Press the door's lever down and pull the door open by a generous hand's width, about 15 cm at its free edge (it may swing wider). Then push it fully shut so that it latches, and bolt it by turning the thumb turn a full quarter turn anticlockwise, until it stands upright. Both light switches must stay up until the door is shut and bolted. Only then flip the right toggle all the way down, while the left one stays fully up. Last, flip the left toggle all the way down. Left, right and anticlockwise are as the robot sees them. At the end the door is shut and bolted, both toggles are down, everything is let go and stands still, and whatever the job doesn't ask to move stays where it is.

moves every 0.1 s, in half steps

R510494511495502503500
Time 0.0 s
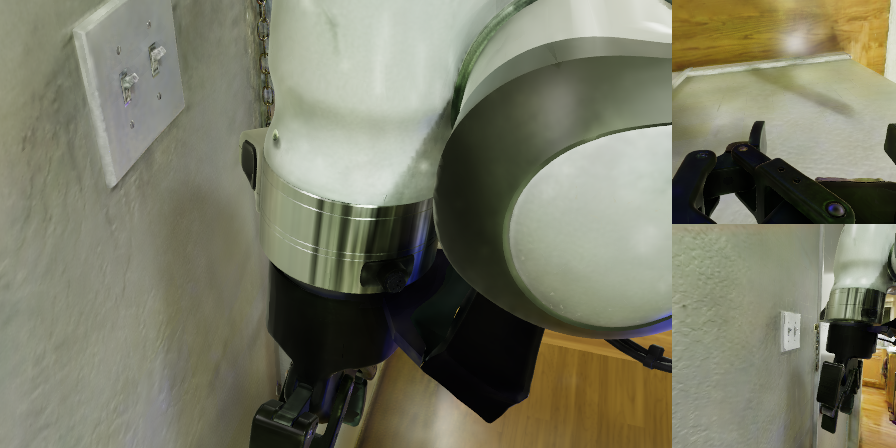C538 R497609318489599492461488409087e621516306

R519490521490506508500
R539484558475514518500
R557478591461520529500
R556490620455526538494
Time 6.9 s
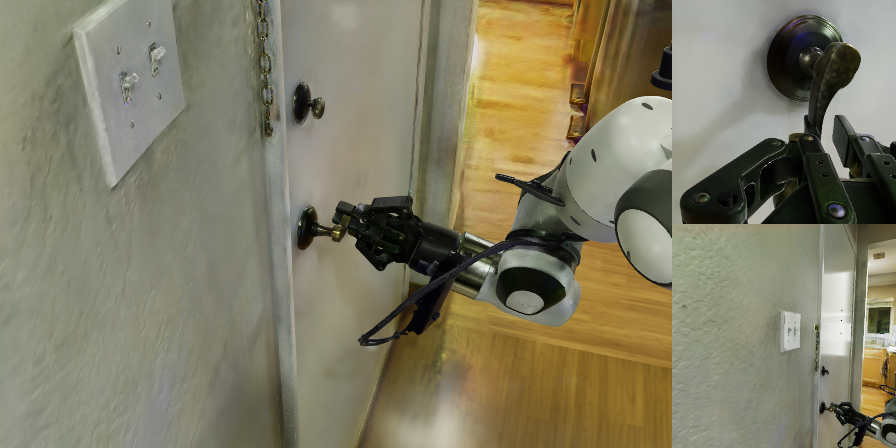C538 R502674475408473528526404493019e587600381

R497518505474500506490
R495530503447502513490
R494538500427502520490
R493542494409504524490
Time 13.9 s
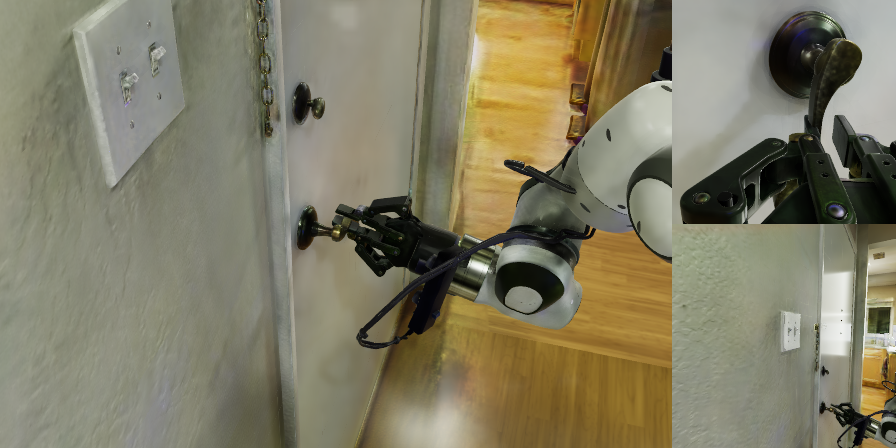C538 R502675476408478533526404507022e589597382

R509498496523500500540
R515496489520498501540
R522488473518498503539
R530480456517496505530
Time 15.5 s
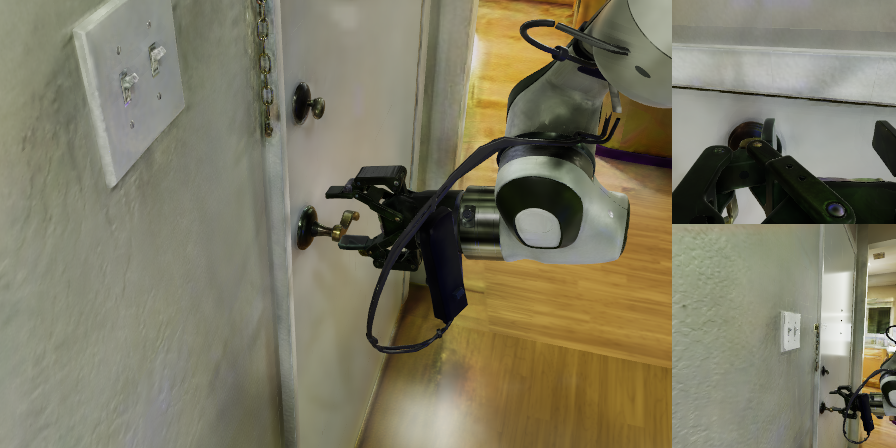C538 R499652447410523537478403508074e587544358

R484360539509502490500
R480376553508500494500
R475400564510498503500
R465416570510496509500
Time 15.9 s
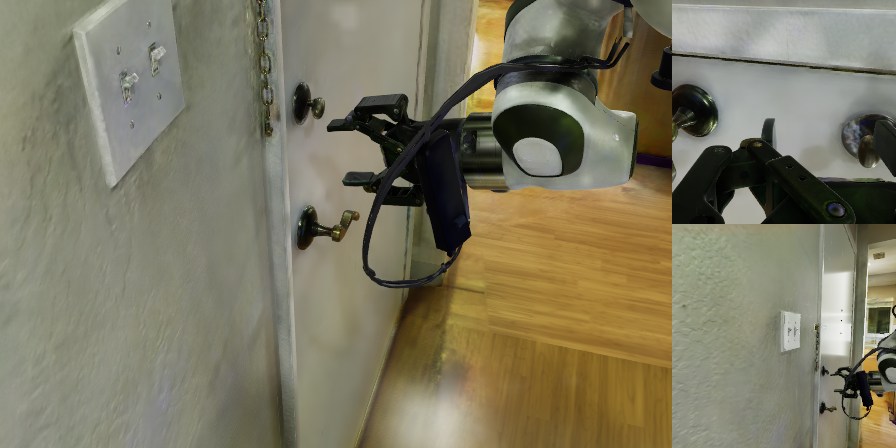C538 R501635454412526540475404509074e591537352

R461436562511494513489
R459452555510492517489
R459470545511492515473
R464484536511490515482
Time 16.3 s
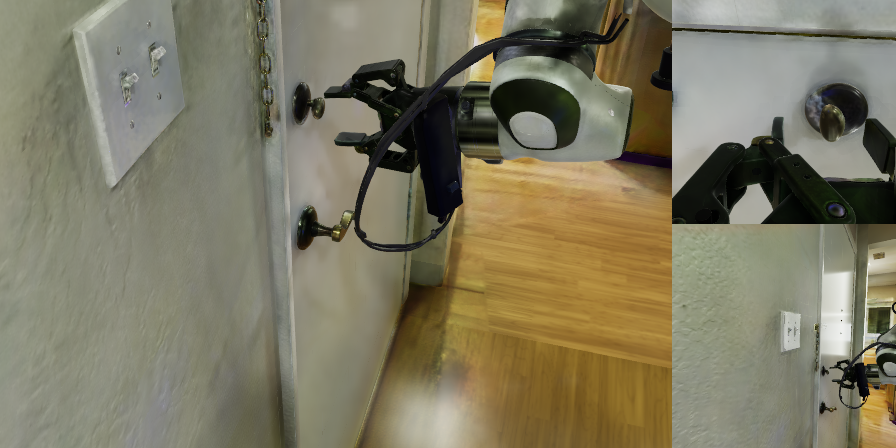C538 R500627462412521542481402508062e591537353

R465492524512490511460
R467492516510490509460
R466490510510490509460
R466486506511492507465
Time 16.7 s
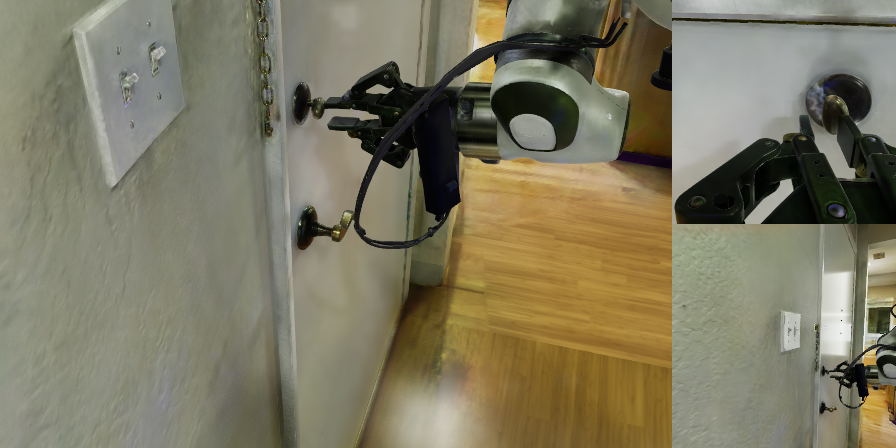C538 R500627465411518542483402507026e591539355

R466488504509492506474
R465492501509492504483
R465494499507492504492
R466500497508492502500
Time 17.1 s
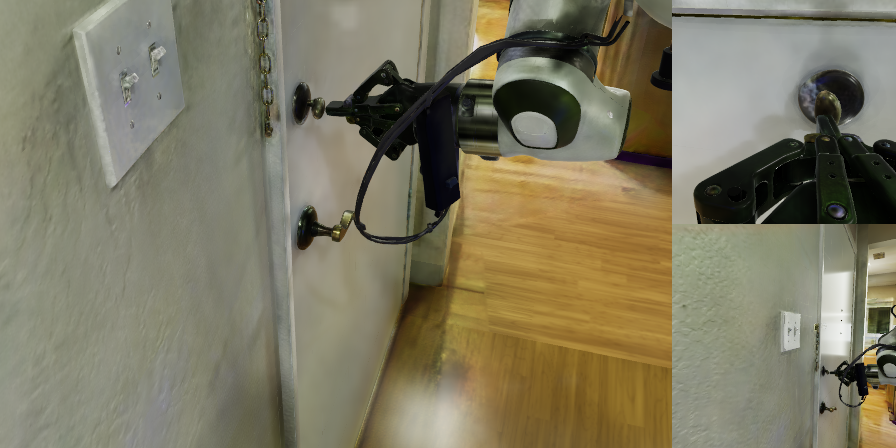C538 R500626466411516542485401506000e591539356

R466500497508492502500
R466500497508492502500
R466500497508492502500
R466500497508492502500
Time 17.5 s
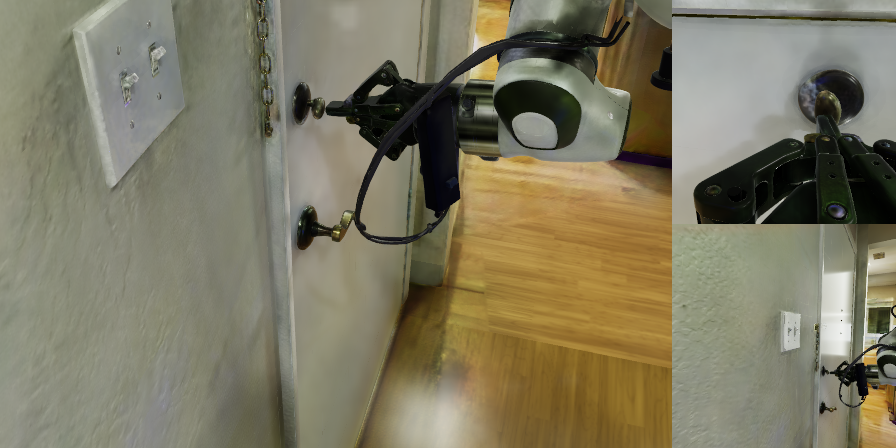C538 R500626466410516541485401506000e591539356

R466500497506494502500
R466500497506494500500
R466500497506494500500
R466500497506494500500
R466500497506494500500
R466500497506494500500
R466500497506494500500
R466500497506494500500
R466500497506494500500
R466500497506494500500
R479498493506494502535
R492496490503494503535
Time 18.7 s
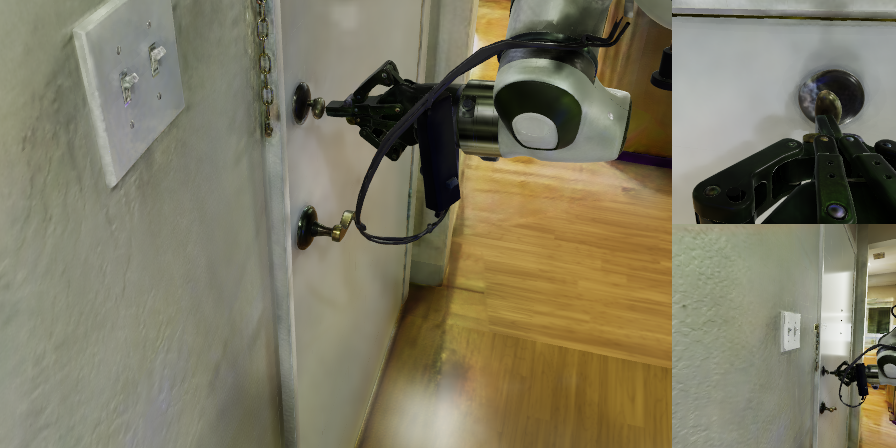C538 R500626466410516541485401506006e591540356

R490496491503494503540
R483492494503494503533
R478492496504494501524
R473494501504494501516
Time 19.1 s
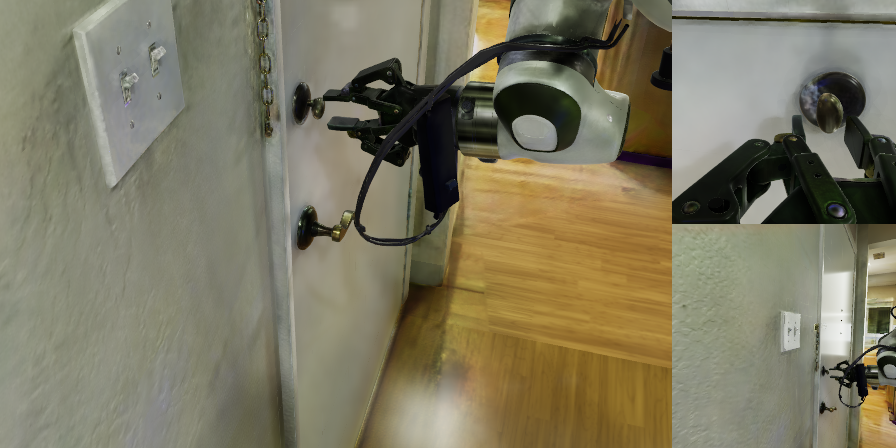C538 R499626465410515541486401506036e591540356

R472496503504496501505
R472498503
R477500502
R481500503
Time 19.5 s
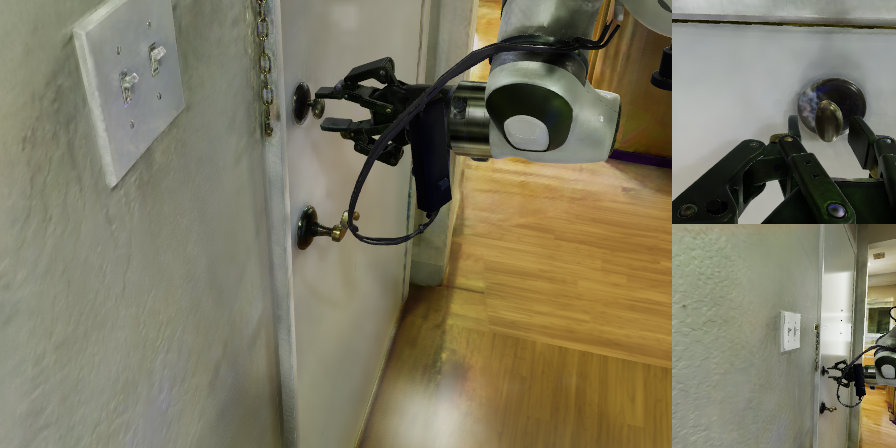C538 R497626466409515540486401505041e590541357

R485498502
R489496501
R489496501
R490496499
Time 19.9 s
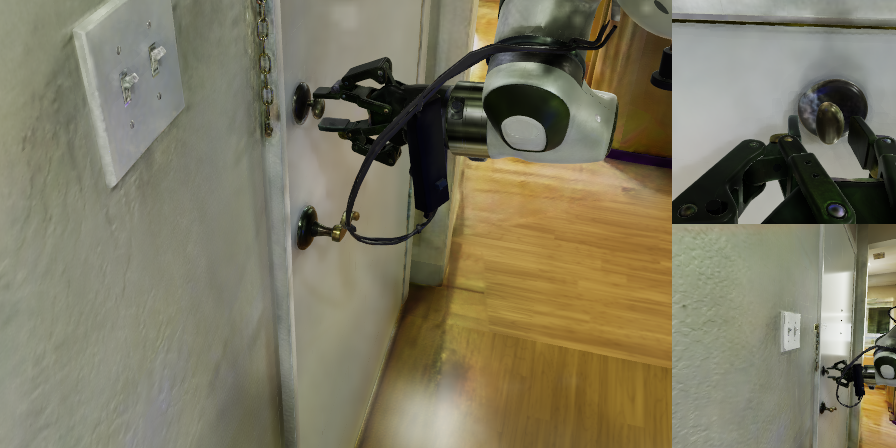C538 R496626466409514540486401505041e589542357

R492496500
R494498500
hold
hold
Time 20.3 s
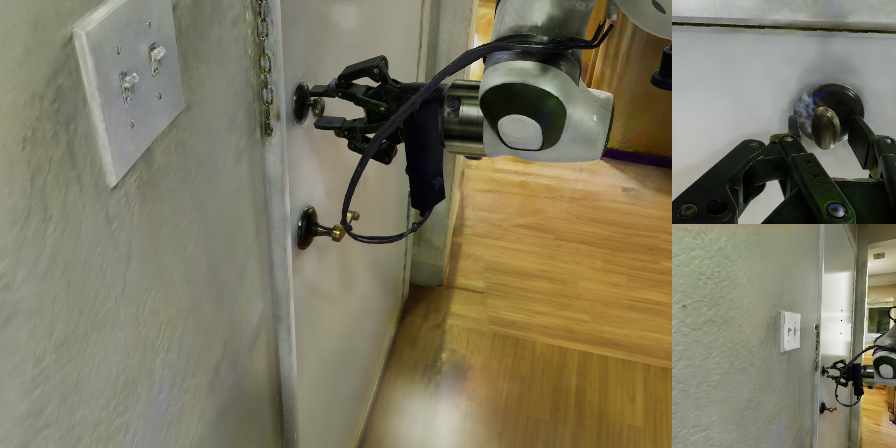C538 R495626466409514539487401504041e589542357

hold
hold
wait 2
R500500500500500500460
R500500500500500500460
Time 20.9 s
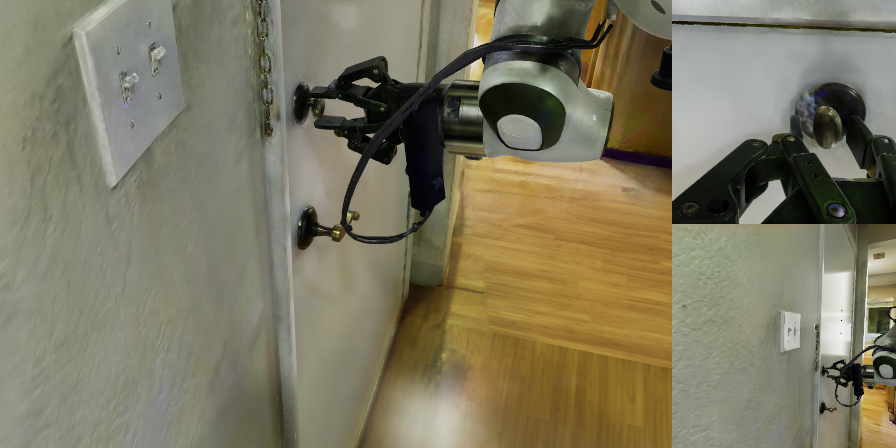C538 R495626466409514539486401504039e589542357

R500500500500500500461
R500500500500500500470
R502502499500500500478
R502502499500500500478
R502502499500500500478
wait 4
R502502501514498493490
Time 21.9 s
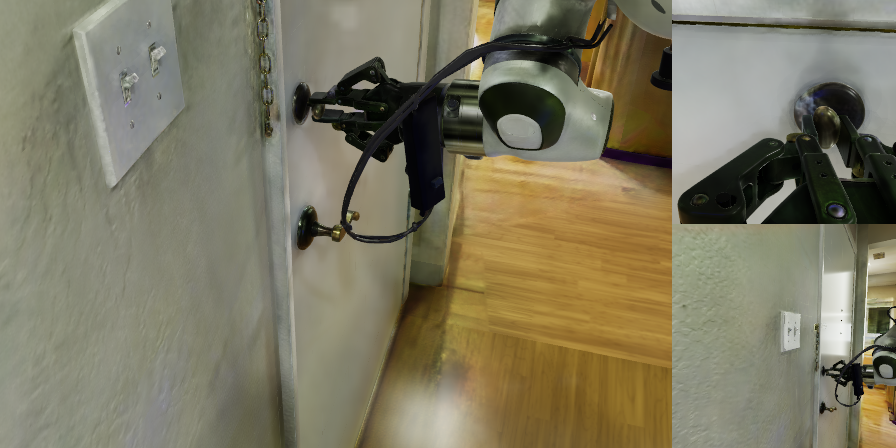C538 R495626466409514539486401504022e589542357

R502502501528494487490
R502502501556490475490
R502502501577488466490
R502502501593484460490
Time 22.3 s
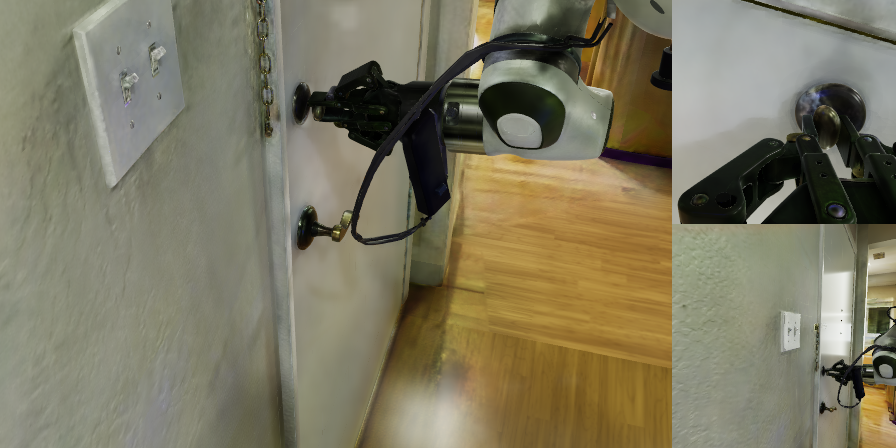C538 R495626466409515539475406478021e589542357

R502500501604484457490
R502500501609482456490
R502500501611482454490
R502500501613482455490
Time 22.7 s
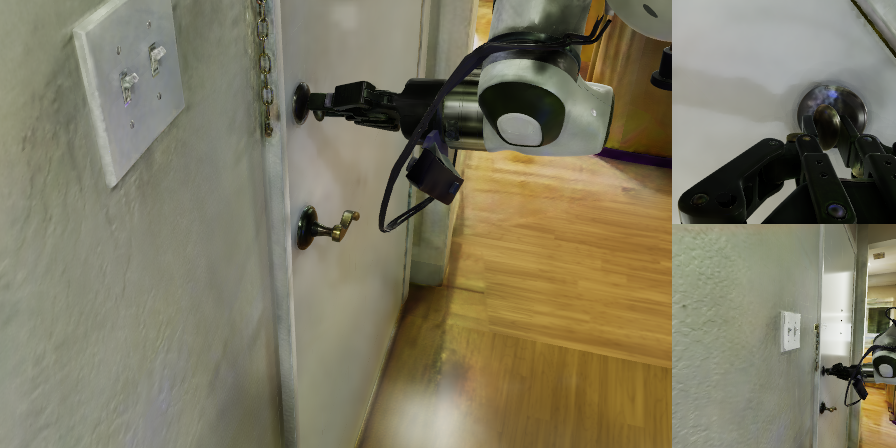C538 R495625467409515539460438432021e587542356

R502500501615482455490
R502500499610482456490
R501500498604482459490
R501502498587486467490
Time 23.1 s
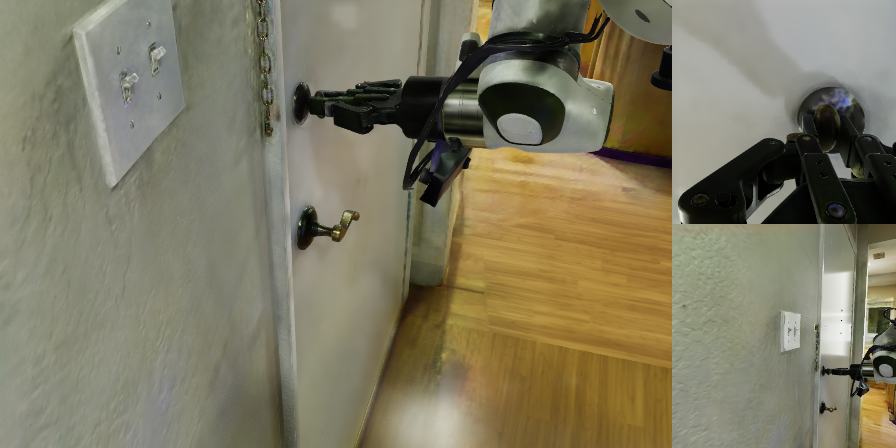C538 R495625467409516539459491409021e584542354

R501502498573488473490
R502502499550492484490
R502502499531494492490
R502504499517496498490
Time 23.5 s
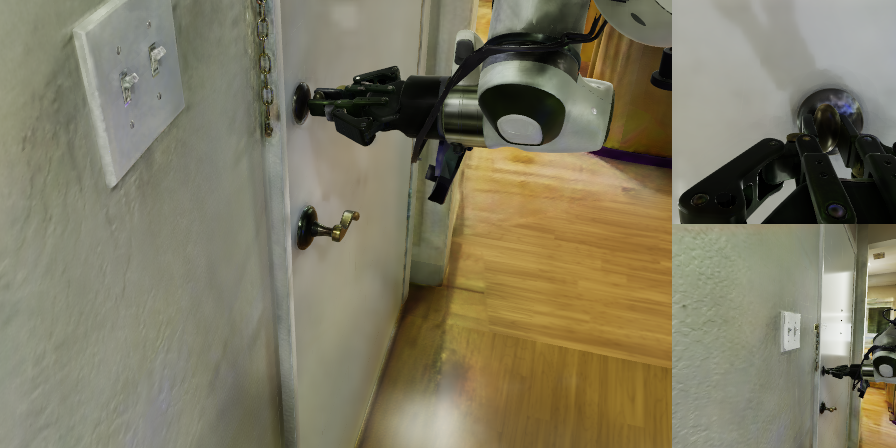C538 R495625467409516539463514408021e583542353

R502504499513498499490
R502504499510498501490
R502504499508498500490
R502504499508500500490
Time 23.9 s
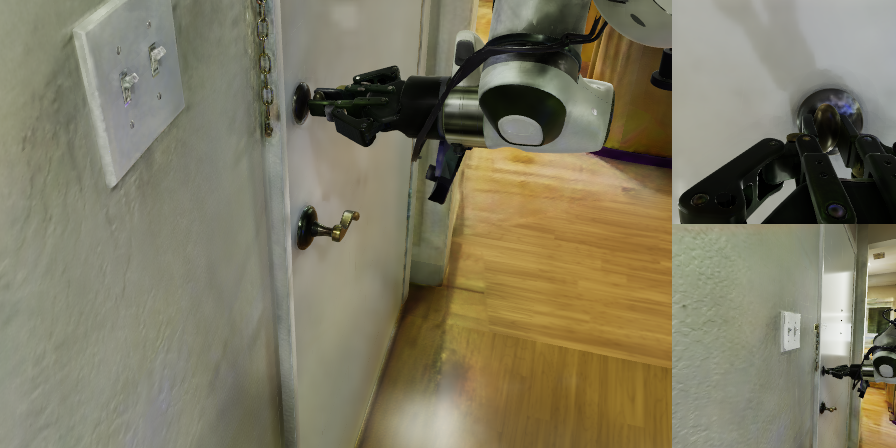C538 R495625467409515539464516408021e583542353

R502504499508500500490
R502504499506500500490
R502504499506500500490
R502504499
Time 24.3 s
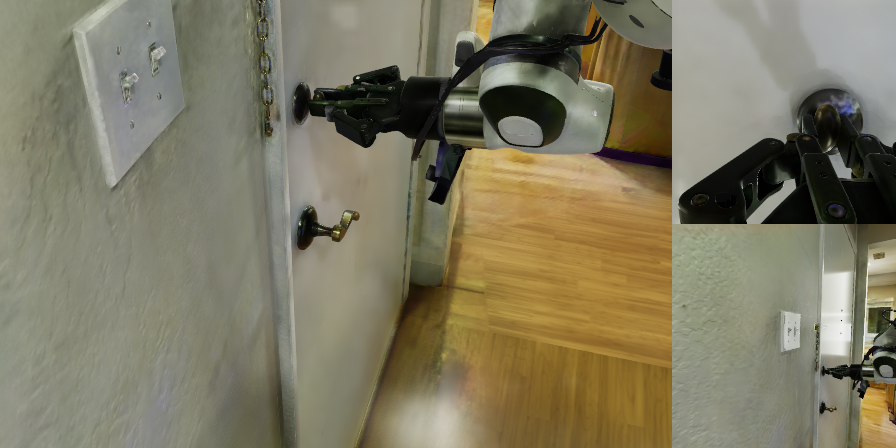C538 R495625467409515539464517408021e583543353

R505504497501500502540
R507502496497500503540
R509500488496502501540
R511494482496506501540
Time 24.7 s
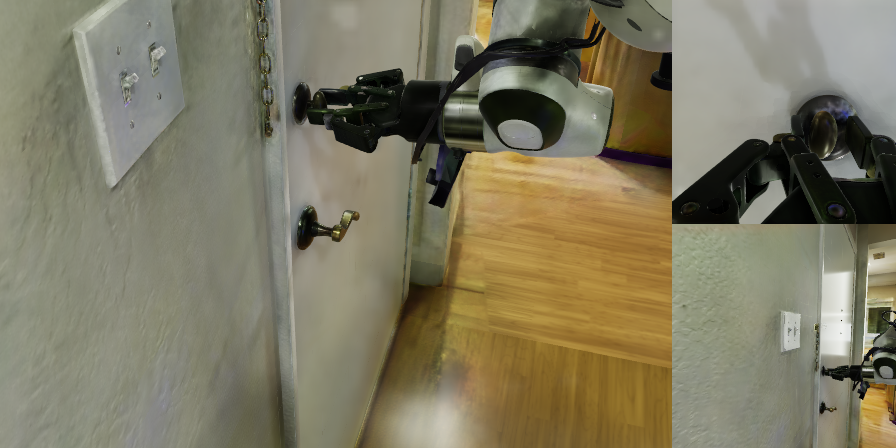C538 R495627466409515539464517408042e583543353

R525488461491510496532
R536486441487514493523
R550466403486514492515e542416416
R557442374485512496506e568398398
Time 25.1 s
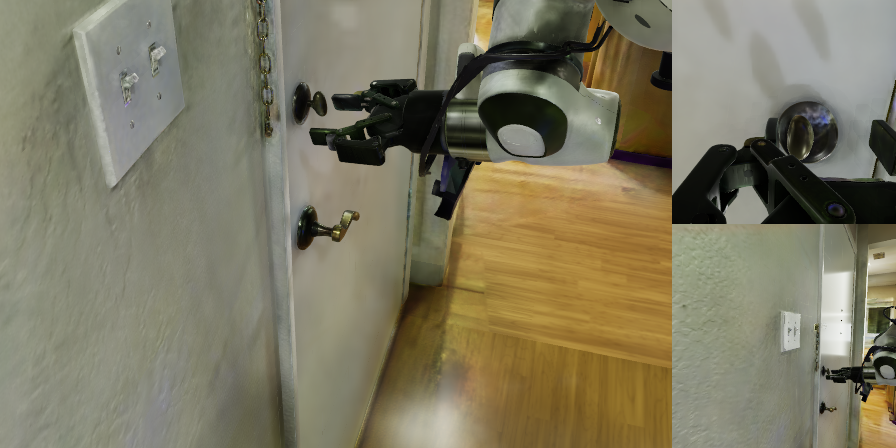C538 R496628462411520541461515409070e583540350

R550412348487504503500
R542390331487498509500
R528372328490490514487
R520364327492486516487
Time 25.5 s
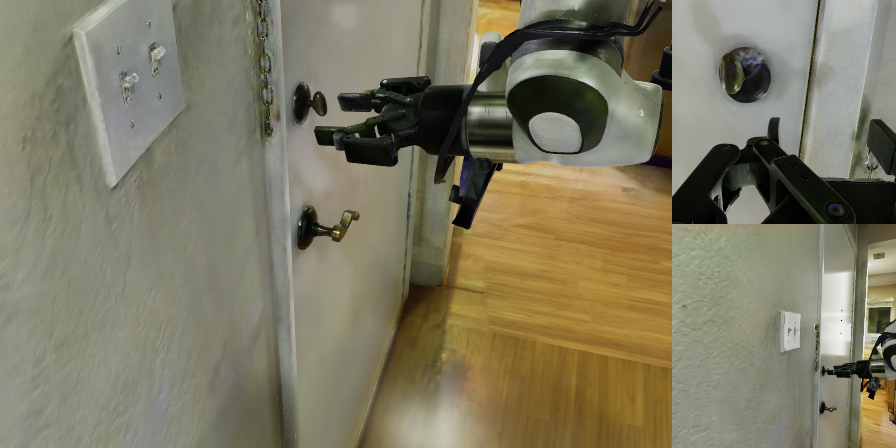C538 R498615441410520539461508408062e594526335

R508362333493480519475
R497362334495478519485
R486364339495476519472
R477366343494476521480
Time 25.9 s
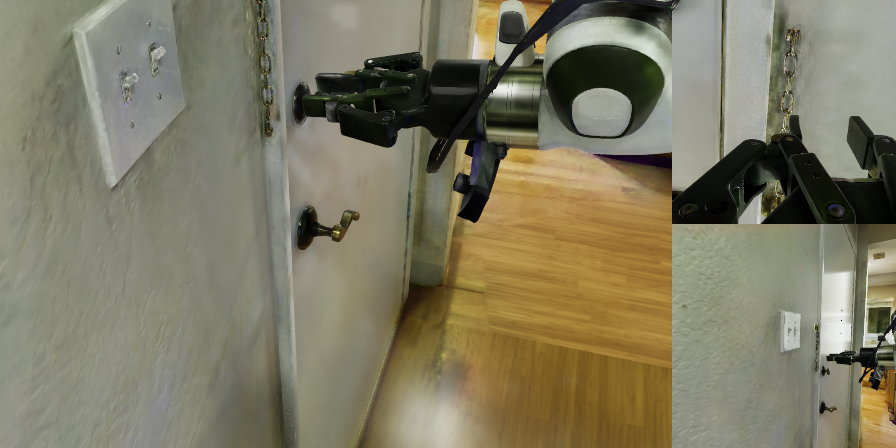C538 R494596420405511530470505405036e609519325

R465370348495476519475
R457374355495476519484
R445382362495476517473
R437386370495478517480
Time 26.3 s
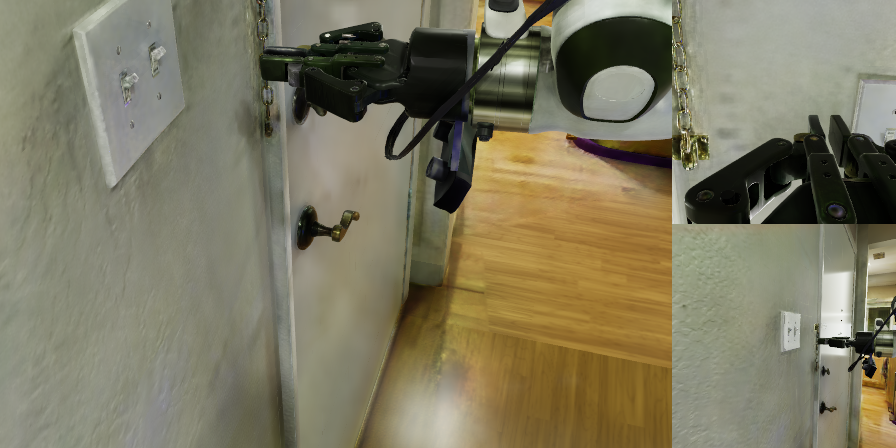C538 R485578400402501518482503402008e618516318

R433400385495484513487
R432410404495488511500
R448430429494494509500
R465446450495496505500
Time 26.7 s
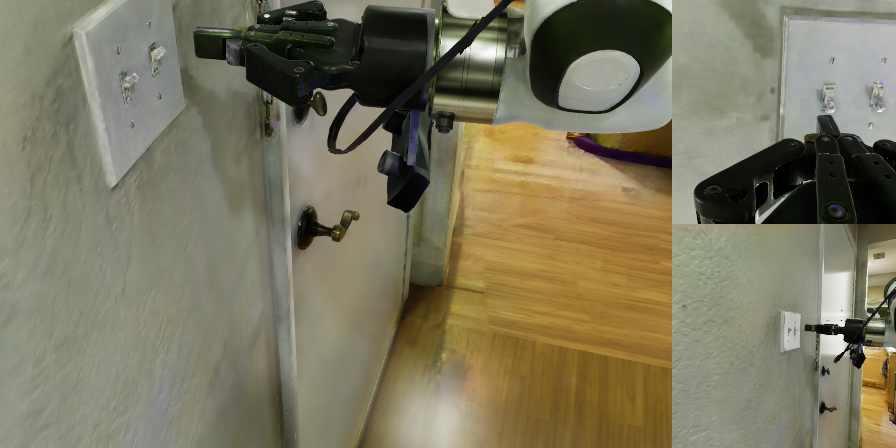C538 R474567385401495510490502401000e619516316

R486466474
R501476490
R507482498
R509484498496502501500
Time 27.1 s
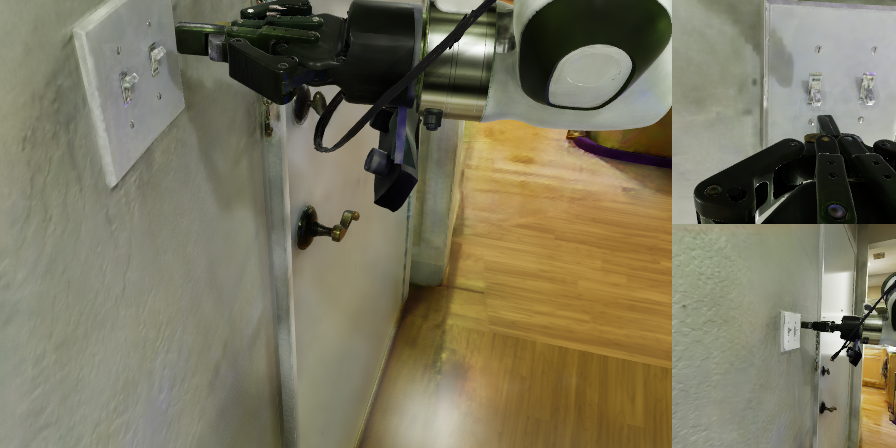C538 R472565383401495510490502401000e619516315

R509484498496502501500
R509484498496502501500
R509486498
R507488498
R505494497
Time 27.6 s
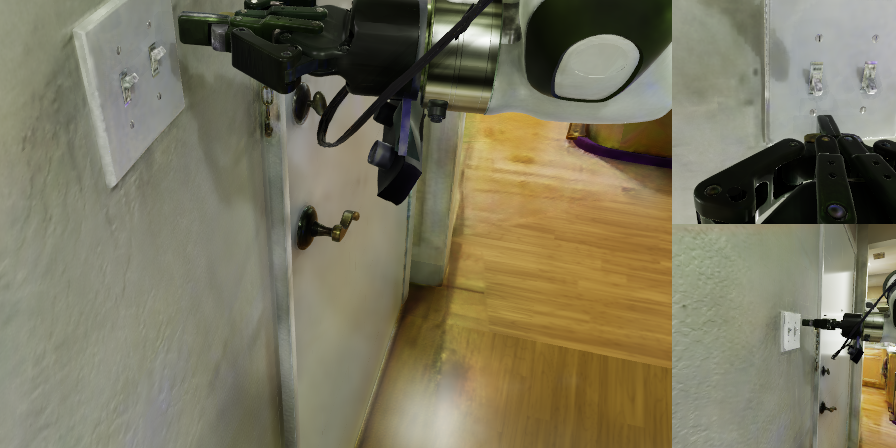C538 R473563383401495510489501401000e621516315

hold
R502504499
R502506501
R502506501
R502506501
R502504501
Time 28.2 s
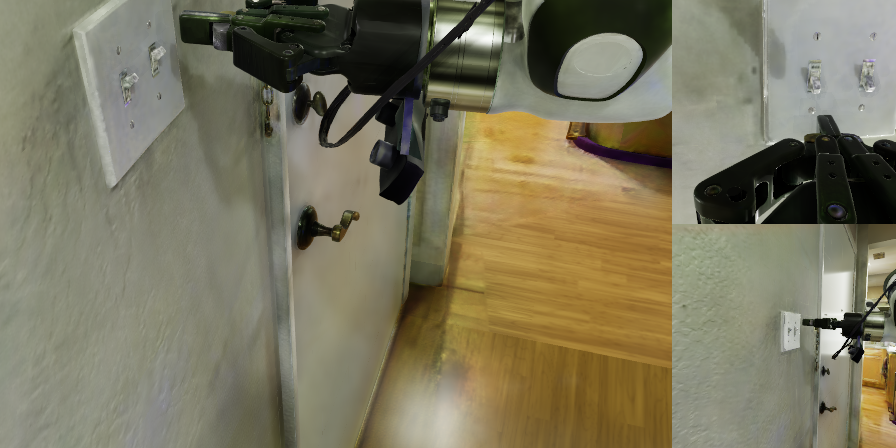C538 R473563383401495511489500401000e621516315

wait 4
R494498500
R489496503
R478496507
R468496510
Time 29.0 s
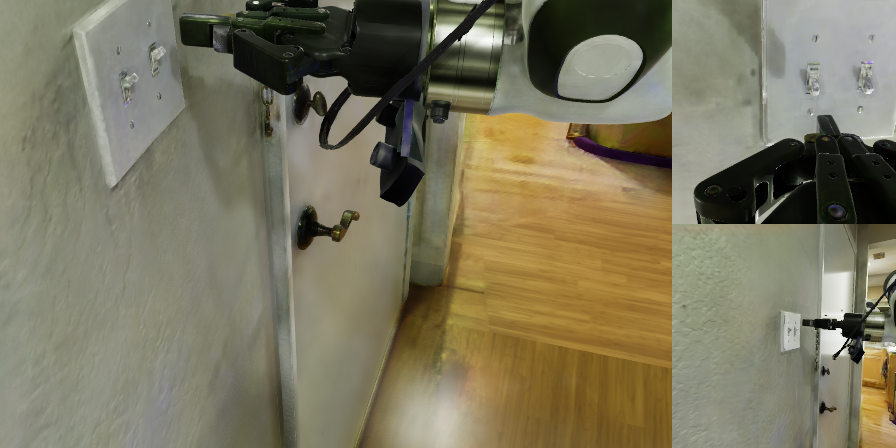C538 R473563383401495510489500401000e621516315

R465498514
R463500515
R465504516
R469506515
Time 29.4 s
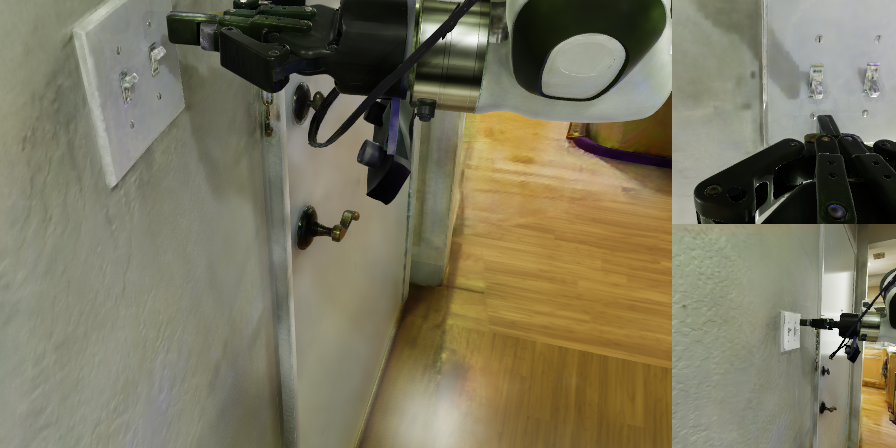C538 R470563383401495510489500401000e619516315

R472506511
R477506510
R479504509
R481502510
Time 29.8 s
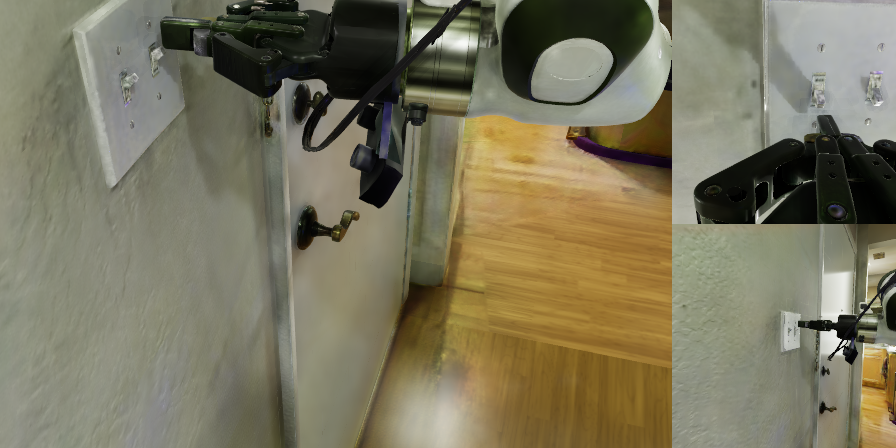C538 R469565384401495511489500401000e617516316

R483500508
R483498508
R483496508
R483496508
R486498507
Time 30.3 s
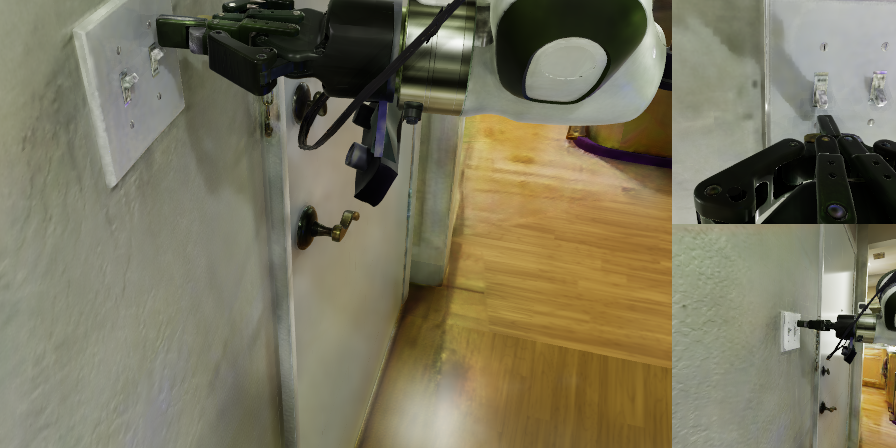C538 R468564384401495510490500401000e616516316

R488500505
R493502502
hold
hold
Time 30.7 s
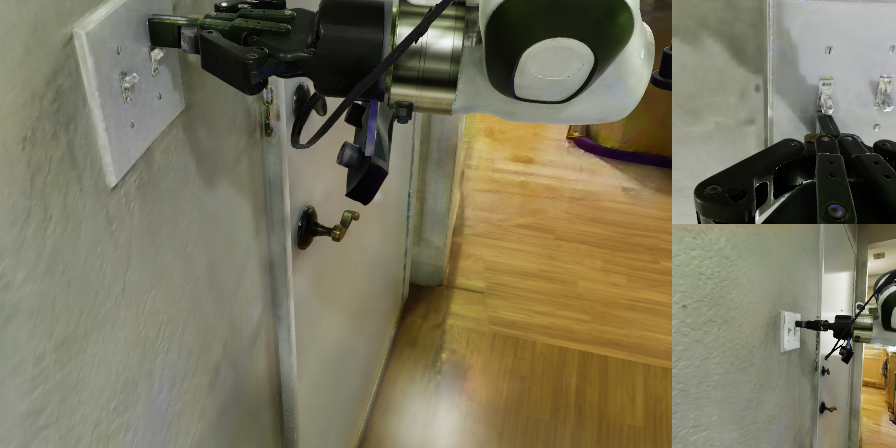C538 R467565385401495510490500401000e614516317

hold
R507502498
R514506495
R514512495
R516520494
R518526492
R522532493
R525540492
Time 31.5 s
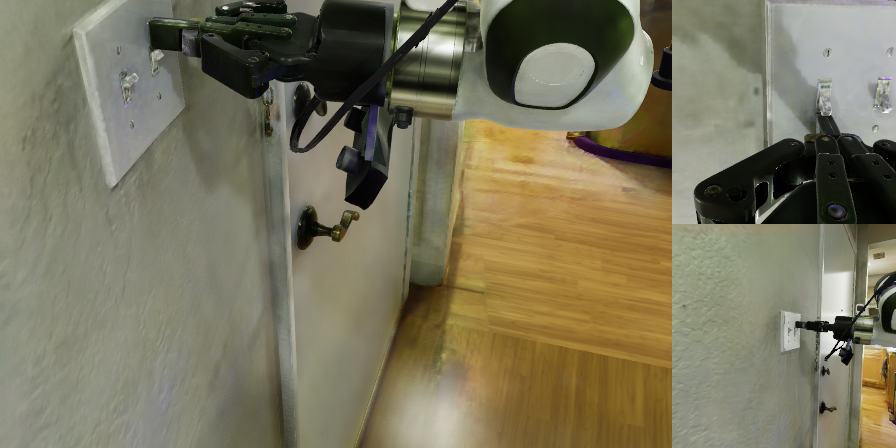C538 R467565385401494510490500401000e614516317

R527548491
R527542482
R529532476
R520502464
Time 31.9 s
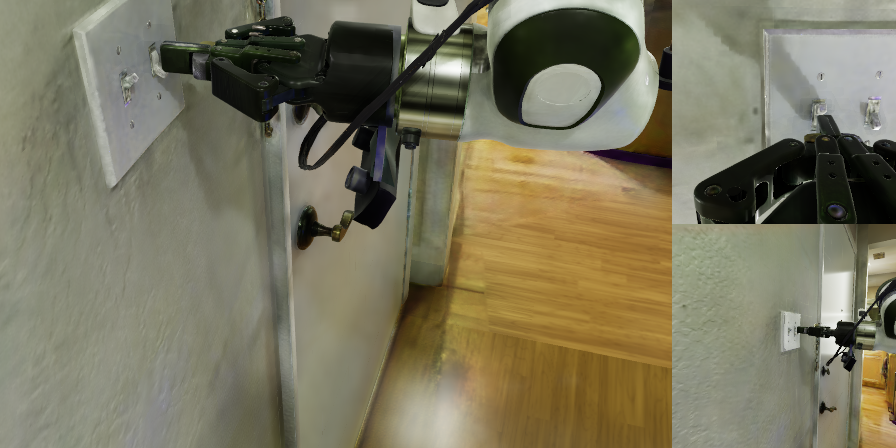C538 R469570384401495511489499401000e615516317

R513474450
R504456437
R497452433
R494462445
